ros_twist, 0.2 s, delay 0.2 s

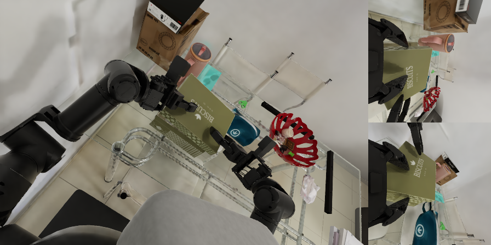R 586 -95 178, 62 62 -48, 40 -78 -48, 92. L 600 85 217, 72 -36 -59, -26 -93 26, 92. Camera 100 100 853, 53 -8 -84, 45 -82 36

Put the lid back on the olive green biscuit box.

right_twist: {linear: {x: 0.008, y: 0.021, z: -0.050}, angular: {x: -0.10, y: 0.04, z: 0.03}}
right_gripper: {position: 0.092}
left_twist: {linear: {x: 0.008, y: 0.023, z: -0.072}, angular: {x: -0.09, y: 0.06, z: -0.01}}
left_gripper: {position: 0.092}
